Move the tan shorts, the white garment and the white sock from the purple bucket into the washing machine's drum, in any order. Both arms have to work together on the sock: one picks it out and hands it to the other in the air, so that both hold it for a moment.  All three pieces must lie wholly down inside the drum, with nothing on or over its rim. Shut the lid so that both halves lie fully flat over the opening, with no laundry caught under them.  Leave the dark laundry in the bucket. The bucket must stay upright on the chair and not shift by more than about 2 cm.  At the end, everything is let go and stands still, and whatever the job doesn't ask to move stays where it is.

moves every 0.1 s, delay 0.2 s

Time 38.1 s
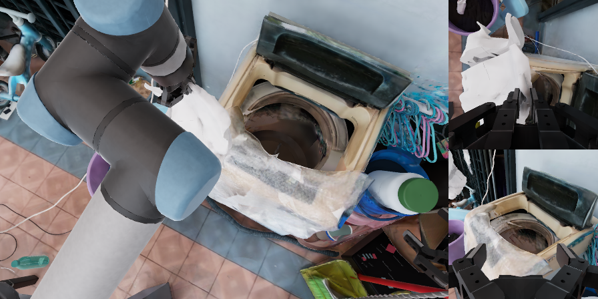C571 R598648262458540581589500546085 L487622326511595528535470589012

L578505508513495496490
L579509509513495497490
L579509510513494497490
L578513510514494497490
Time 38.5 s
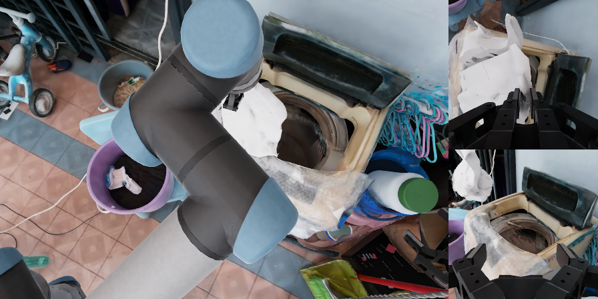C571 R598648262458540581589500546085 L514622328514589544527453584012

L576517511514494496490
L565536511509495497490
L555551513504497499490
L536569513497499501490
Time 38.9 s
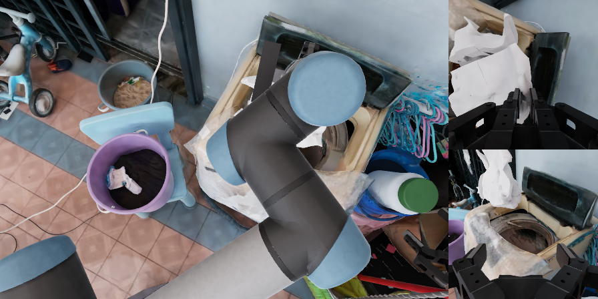C571 R598648262458540581589500546085 L541627331515579559518439577010

L523575513495500502490
L512581512493500502490
L509581512493500502490
L506579512491501503490
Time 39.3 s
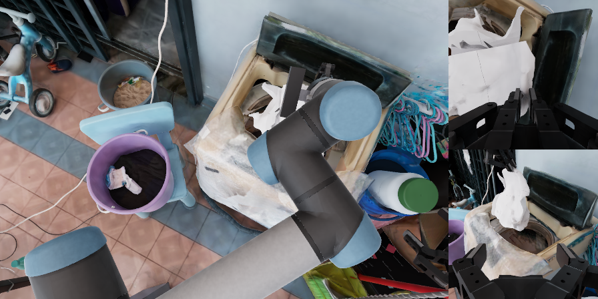C571 R598648262458540581589500546085 L551652335513582556518443580010

L505576512488502504490
L503573512484503505491
L503572512481504505491
L501570511480505506491
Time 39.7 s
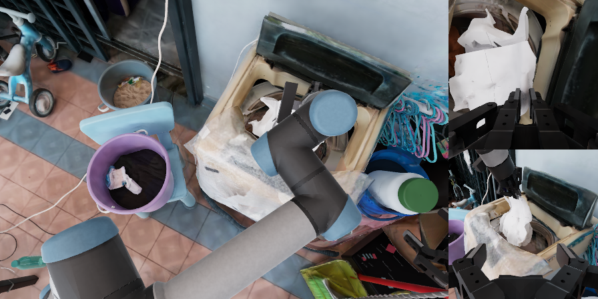C571 R598648262458540581589500546085 L553678339511589544522455587010

L501570510480505506491
L500567509484505505491
L500565508488504504491
L500563507491504503491
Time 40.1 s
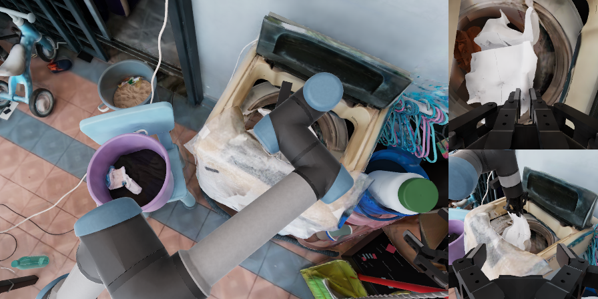C571 R598648262458540581589500546085 L554701342507598520530478593010

L500563507492503503491
L500562506493503503491
L500562506493503503491
L500561506493503503491
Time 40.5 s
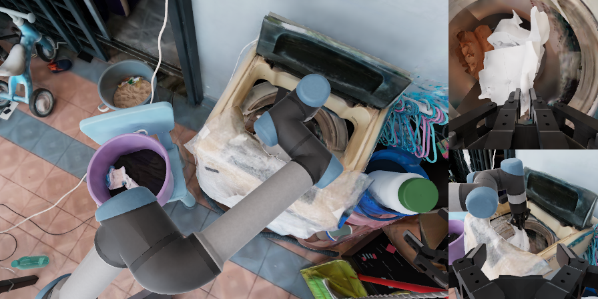C571 R598648262458540581589500546085 L554723344504599510534489593009

L500562506493503503491
L500553505494503502491
L500544504495502502491
L499525503497501501491
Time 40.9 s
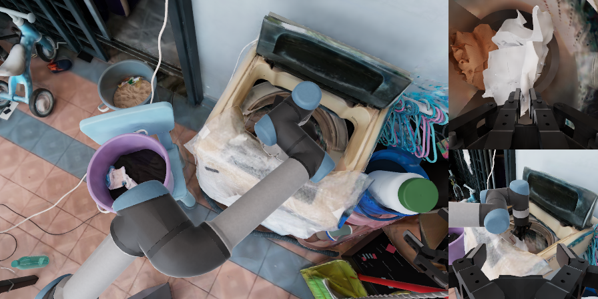C571 R598648262458540581589500546085 L554743346501600502538498592009

L499512501
L498503500499500501535
L499502500500500501535
L499501501500500500535
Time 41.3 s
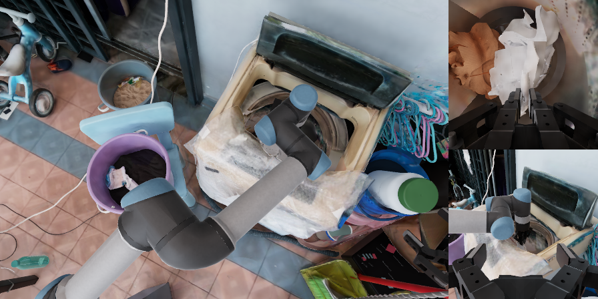C571 R598648262458540581589500546085 L554748347500600500539500592009

L499502501500500500523
L499501500500500500511
hold
L499502500
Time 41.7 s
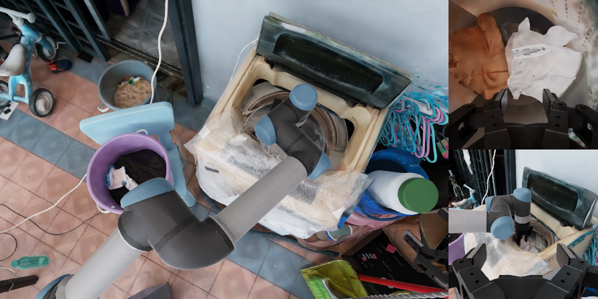C571 R598648262458540581589500546085 L554747347501600500539500592044

hold
hold
hold
hold
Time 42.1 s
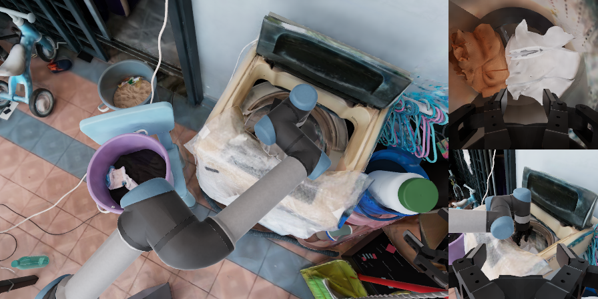C571 R598648262458540581589500546085 L554747347500600500539500592044

L498490502501503500500
L495478503502505499500
L491456506504509498500
L487442509506510496500
L484430512508513496500
L481428513508513495500
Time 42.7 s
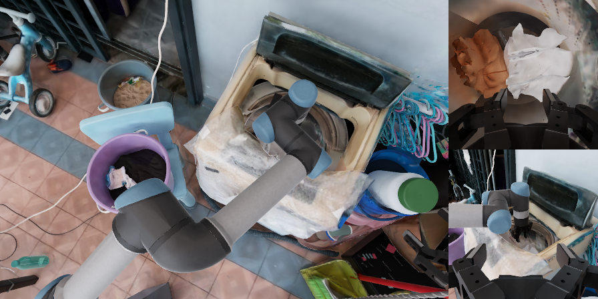C571 R598648262458540581589500546085 L551735349503600504547495588044

L475428518509513495500
L469432521510512494500
L460439527512509492500
L455444530512507490500
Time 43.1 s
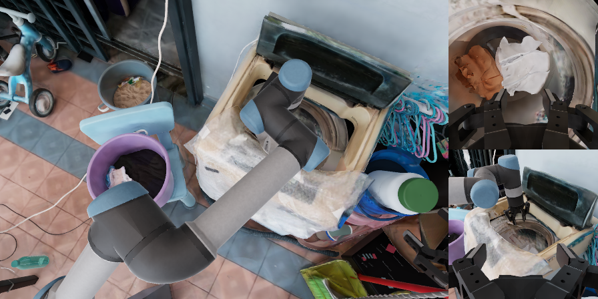C571 R598648262458540581589500546085 L543711355511599514560483578044

L446453531512505489500
L441459528513505489500
L432472518506502495500
L428479510500500500500
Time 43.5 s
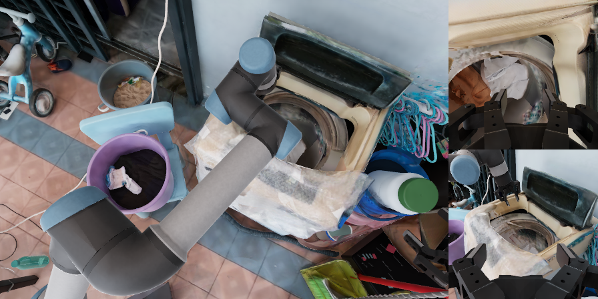C571 R598648262458540581589500546085 L525693366524593527562464569044

L425490500494498505500
L424496494494497505500
L423501489493497506500
L424502488493497506500
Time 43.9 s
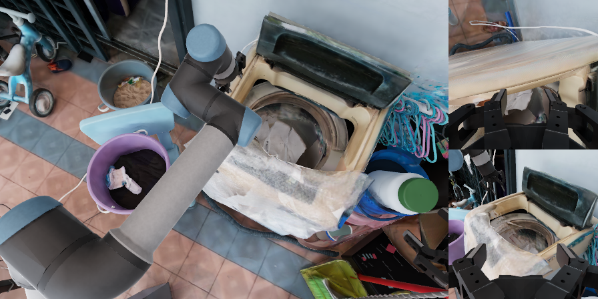C571 R598648262458540581589500546085 L499689368521595524562468571044

L425506485492497506500
L426511483492496506500
L430520477493497505500
L434526473495499504500
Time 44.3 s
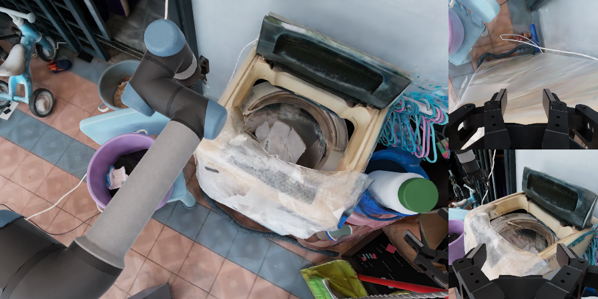C571 R598648262458540581589500546085 L472692363513598516561480576044

L442535467496500503500
L447539465497500503500
L451544462497500503507
L452545462497501502507
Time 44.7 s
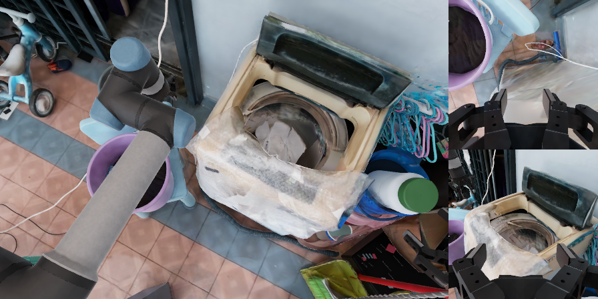C571 R598648262458540581589500546085 L450704352508599510561487578044

L453546461497501502508
L453545462497501502500
L453545462497500503505
L453545462497500502500
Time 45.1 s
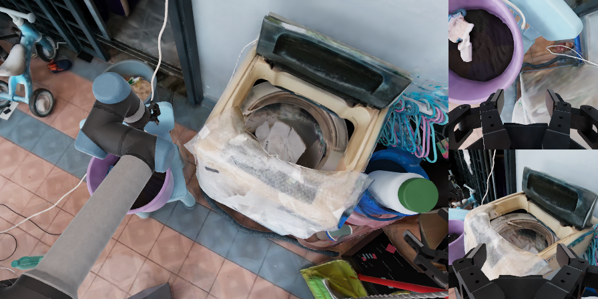C571 R598648262458540581589500546085 L433721338505600506562493578053

L454546462497500502505
L453546462497501502500
L455544463497501503500
L457542464497500502500
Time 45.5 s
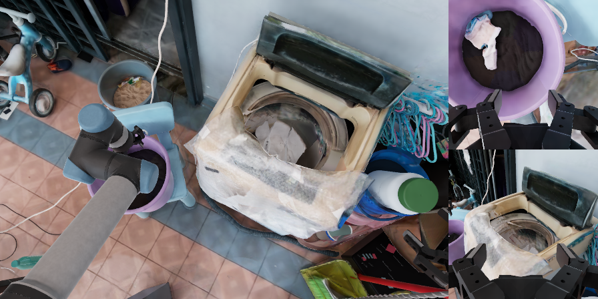C571 R598648262458540581589500546085 L416738325502600502563498578058

L466533472498500502500
L472527478
L485515489
L493508494
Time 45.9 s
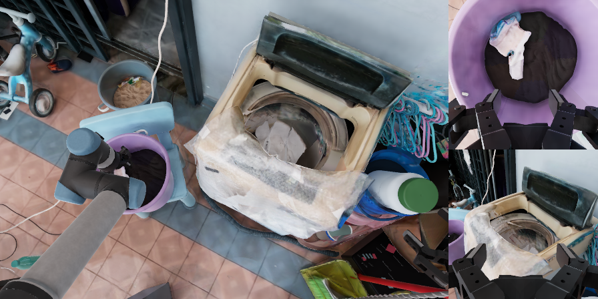C571 R598648262458540581589500546085 L403750315499600499563501577058

hold
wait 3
L500511498499500500500
L501521498
L501539496498500500500
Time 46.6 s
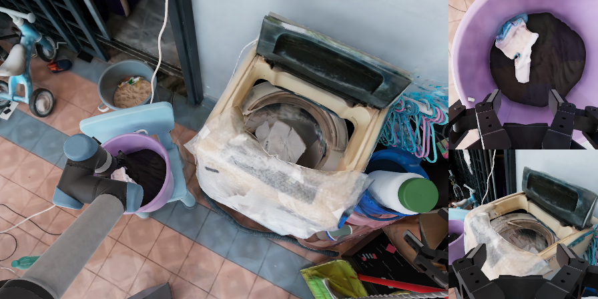C571 R598648262458540581589500546085 L401753313499600499563501577058

L502549495498500500500
L502558493497500500500
L502558493
L501550494498500500500
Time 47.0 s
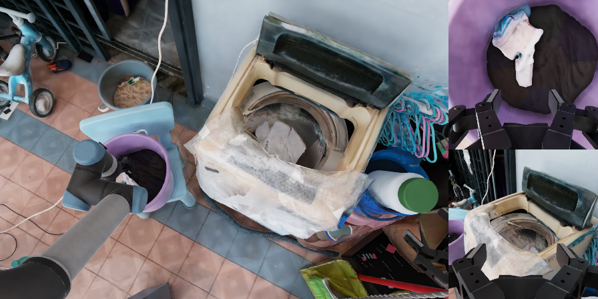C571 R598648262458540581589500546085 L401768312499600497563503577058

L501541496
L501533497
L502531497
L501530497
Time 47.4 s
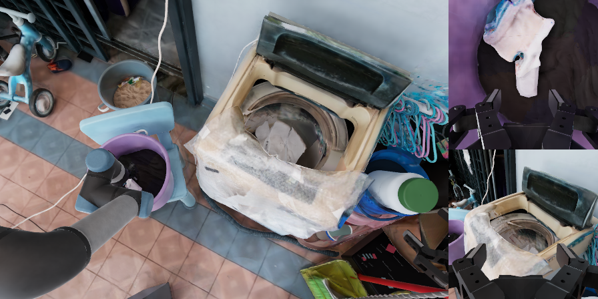C571 R598648262458540581589500546085 L401785310499600495563505577058

L501530498
L501528498
L501525498
L501515499499500500460
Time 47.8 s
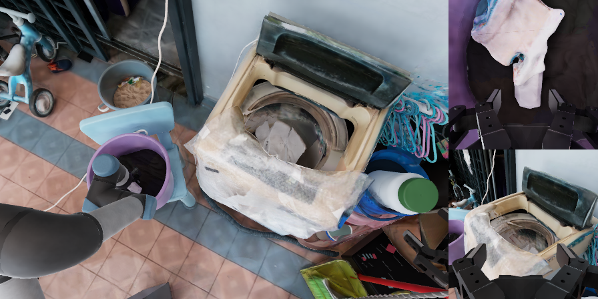C571 R598648262458540581589500546085 L402795309499600495563505577058

L501507500499500500460
L501500501500500500460
L501500501500500500460
L501500501500500500464
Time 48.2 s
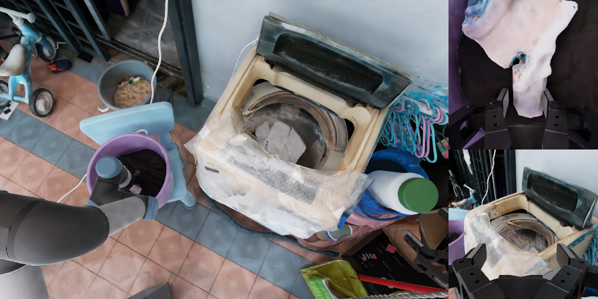C571 R598648262458540581589500546085 L402799309499600494563505577037

L500500501500500500464
L500501500500500500464
hold
hold
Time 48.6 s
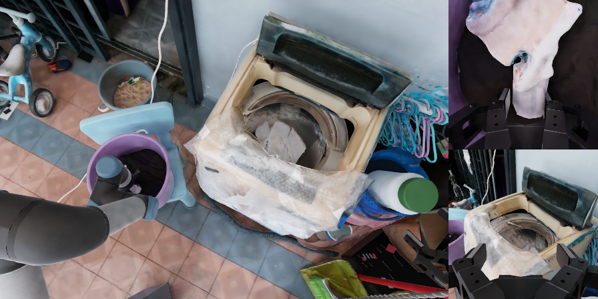C571 R598648262458540581589500546085 L402799309499600494563505577036

hold
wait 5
R492502502 L500489500
R483504504500498500500 L500478500
R469506508499497500500 L501460503
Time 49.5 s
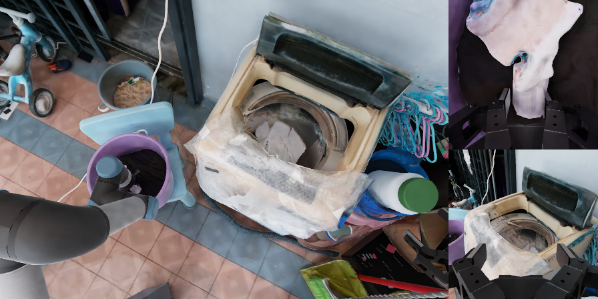C571 R598648262458541581589500546085 L402799309499600494563506577036

R461507510499495499500 L502450506
R452509512499495499500 L504435510
R448510512499495499500 L505428512
R445511513499495500495 L505422513
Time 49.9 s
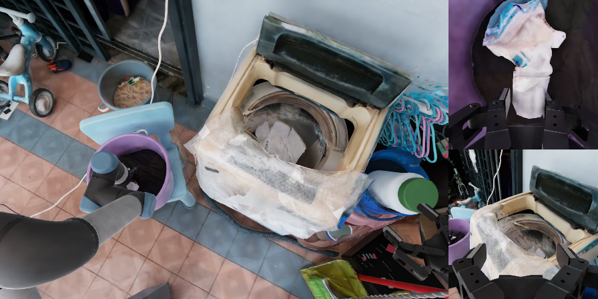C571 R585651266455542579587499550085 L402783310498600493563506577036

R444511513499495500495 L505422513
R445511513499494500494 L506422513
R445511513498494499500 L507422512
R446512513498494499500 L511424508501502499490
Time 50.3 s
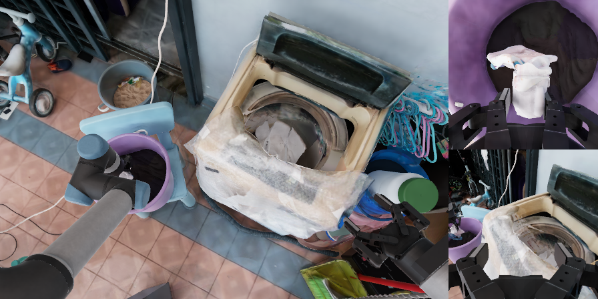C571 R565654271450543575583499556080 L404756314498600493563506577036

R445512513498495499500 L514426505501504498490
R445512513499495500500 L518436501502515493490
R445512513499495500500 L519444498503525489490
R446513513499494500495 L522451495504532486490
